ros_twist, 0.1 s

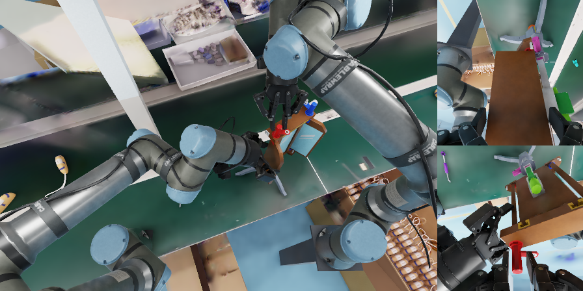R 266 -113 459, -55 -3 -84, 10 -100 -2, 28. L 225 -113 329, 17 -67 -72, 97 25 0, 88. Camera -80 39 1008, 46 1 -89, -1 -100 -2

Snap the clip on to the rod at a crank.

right_twist: {linear: {x: 0.025, y: 0.004, z: 0.040}, angular: {x: 0.00, y: 0.00, z: 0.00}}
right_gripper: {position: 0.028}
left_twist: {linear: {x: -0.006, y: 0.033, z: 0.033}, angular: {x: 0.00, y: 0.00, z: 0.00}}
left_gripper: {position: 0.088}
